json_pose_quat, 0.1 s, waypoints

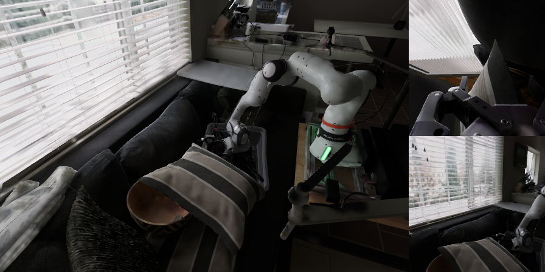R 628 105 242, 68 69 23, 7 25 -97, 88. Camera 219 1042 1080, 29 -75 -59, -93 -36 0
{"arm": {"position": [0.628, 0.105, 0.242], "rotation": [0.743, -0.559, 0.271, -0.250], "gripper": 0.088}}

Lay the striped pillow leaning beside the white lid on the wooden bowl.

{"arm": {"position": [0.626, 0.107, 0.245], "rotation": [0.744, -0.560, 0.256, -0.260], "gripper": 0.087}}
